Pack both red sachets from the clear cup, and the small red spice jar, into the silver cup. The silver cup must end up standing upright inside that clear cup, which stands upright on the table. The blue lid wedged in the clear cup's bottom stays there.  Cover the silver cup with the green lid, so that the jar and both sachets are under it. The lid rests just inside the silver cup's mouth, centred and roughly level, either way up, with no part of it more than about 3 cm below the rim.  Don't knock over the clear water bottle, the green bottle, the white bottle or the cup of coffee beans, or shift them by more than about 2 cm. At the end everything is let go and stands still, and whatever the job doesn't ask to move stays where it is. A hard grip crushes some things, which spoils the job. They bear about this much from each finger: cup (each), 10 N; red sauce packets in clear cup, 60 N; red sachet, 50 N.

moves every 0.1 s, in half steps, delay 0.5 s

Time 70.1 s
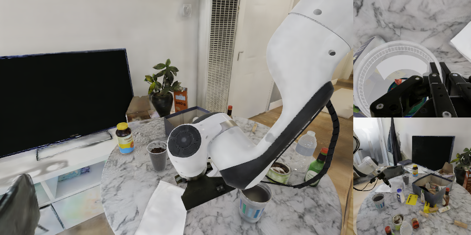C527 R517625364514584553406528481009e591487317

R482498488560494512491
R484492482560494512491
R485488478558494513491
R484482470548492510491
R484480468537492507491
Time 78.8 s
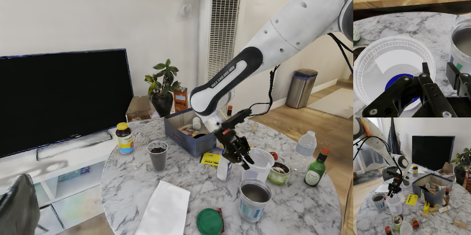C527 R567613367555564446427506432030e598493342

hold
hold
hold
hold
hold
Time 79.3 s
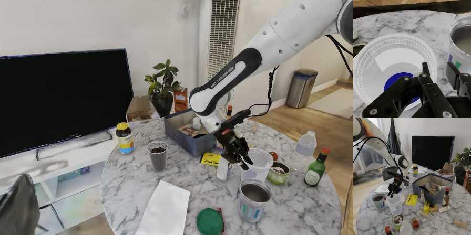C527 R567614367554564446427505432030e598494343

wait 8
R490458513
R475420527
R470426502515500506500
R470444472528498515500
R478472440539498519500
R487490417545498522500
R498496409549498524500
R505498411551500524500
R507496414551500524500
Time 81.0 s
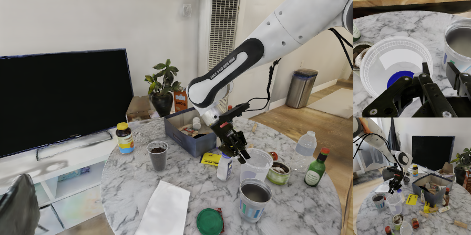C527 R563607369552568448427504432030e600490341

R505496417552502526500
R511494442537502517500
R509494446532502516500
R503498459532502516500
R497500464532502516500
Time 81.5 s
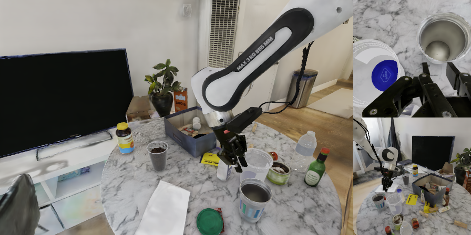C527 R556607356539587470426510433030e609474326

R498500470524502511500
R498498472519502510500
R495498480519502508500
R494500485519502508500
R494500485517502506500
